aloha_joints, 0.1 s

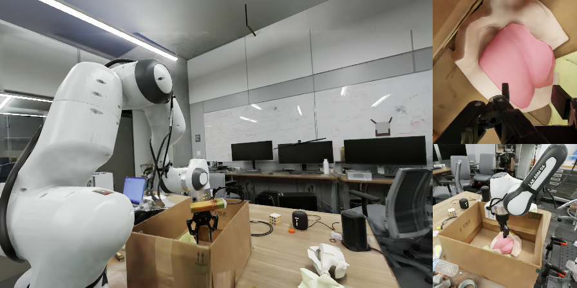R joints 19 17 -6 -132 -3 147 -33, 498 116 150, -2 -6 -100, -80 60 -2, 50. Camera -91 -386 538, 82 57 3, 57 -82 -6
[0.339, 0.298, -0.106, -2.310, -0.055, 2.563, -0.581, 0.59]

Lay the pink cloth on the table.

[0.343, 0.340, -0.105, -2.267, -0.044, 2.553, -0.551, 0.59]
